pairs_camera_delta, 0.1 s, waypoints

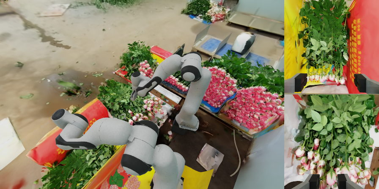R -47 11 1249, 0 61 79, 42 -72 56, 26. L -434 275 890, 1 61 79, -75 -52 41, 77. Camera 1251, 0 -61 -79

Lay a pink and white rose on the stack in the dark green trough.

R: position x=-8 y=-4 z=+7 rotation rx=+0.1 ry=+1.0 rz=+0.8 grip=+1 | L: position x=-1 y=+1 z=+1 rotation rx=-0.1 ry=-0.2 rz=+0.6 grip=+1
